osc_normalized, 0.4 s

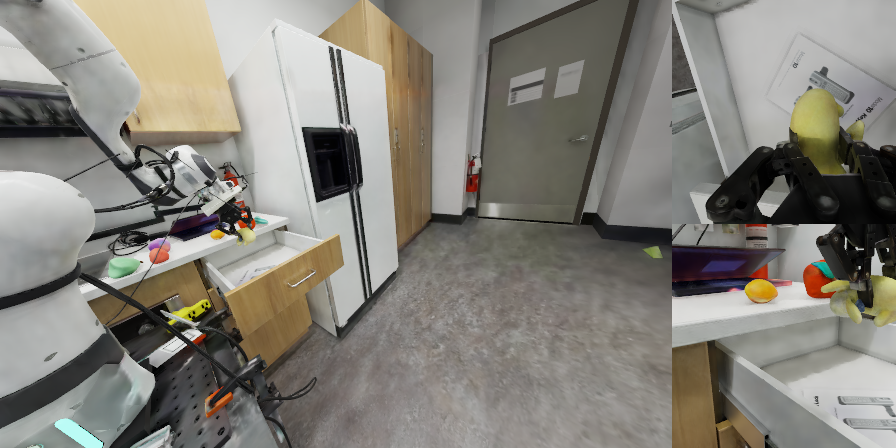R 386 336 236, 34 -3 -94, -93 11 -34, 42. Camera 193 -447 452, 62 72 -31, 72 -68 -15

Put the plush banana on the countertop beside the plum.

[-0.322, 0.091, 0.140, -0.006, -0.005, 0.033, 0.97]
